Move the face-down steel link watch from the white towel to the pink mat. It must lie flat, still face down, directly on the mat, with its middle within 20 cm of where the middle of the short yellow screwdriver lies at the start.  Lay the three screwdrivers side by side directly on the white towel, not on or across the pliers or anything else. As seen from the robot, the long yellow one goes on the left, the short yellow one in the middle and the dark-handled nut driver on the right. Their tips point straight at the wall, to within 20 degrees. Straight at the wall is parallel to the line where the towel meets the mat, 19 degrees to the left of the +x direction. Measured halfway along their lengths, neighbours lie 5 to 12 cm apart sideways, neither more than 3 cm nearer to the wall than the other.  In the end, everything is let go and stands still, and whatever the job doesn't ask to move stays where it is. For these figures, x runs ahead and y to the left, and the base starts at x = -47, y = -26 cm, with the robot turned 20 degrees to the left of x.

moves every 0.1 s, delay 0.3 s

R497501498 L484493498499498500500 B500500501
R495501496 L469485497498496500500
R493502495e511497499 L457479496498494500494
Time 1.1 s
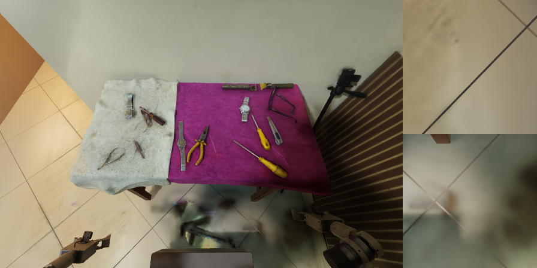C560 R613706273502594534600498500077e621617183 L393722249496595531600504498077e389613168 E500561

R493502494e514497500 L449476495497493499494
R493502493 L446474495497493499493
R491502493 L445473495497493500500
R490503492 L446472495497493500495
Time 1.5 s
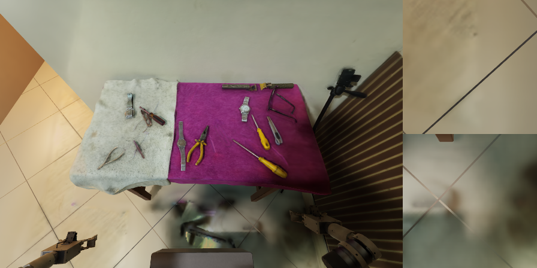C560 R611707271502594534600498499077e622617182 L379715247495596527600504505074e380610167 E500561

R490503491e501498496 L447471496497493499500
R490503491e502498496 L449469495497493499494
R490503492 L449467496497493500500
R489503491 L452464496497493500494
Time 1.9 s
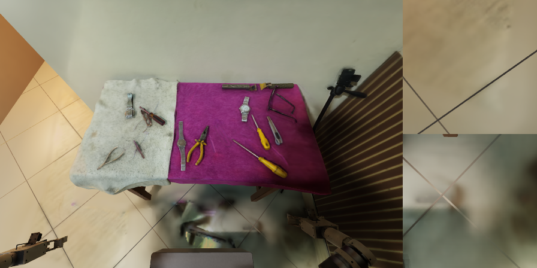C560 R607708267502594534600498499077e621616180 L353702245494598521598502518067e360599168 E500561

R489503491 L454461497497493499500
R490503491 L459456498497493499494
R490503491 L464452499497493499500
R489503491 L475447501497493499495
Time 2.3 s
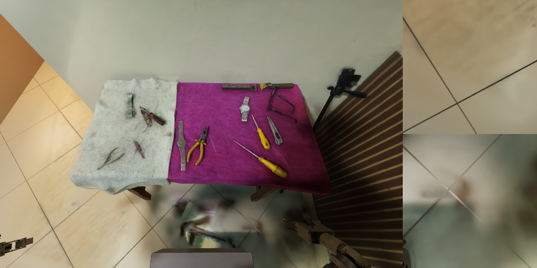C560 R603709264502594534600498500077e620615178 L332686243493599516596502529061e346586170 E500561

R489503491 L484443504497493499500
R489504491 L489444514498493498494
R489504491 L490446522498493498500
R490503491 L489450532498493499494
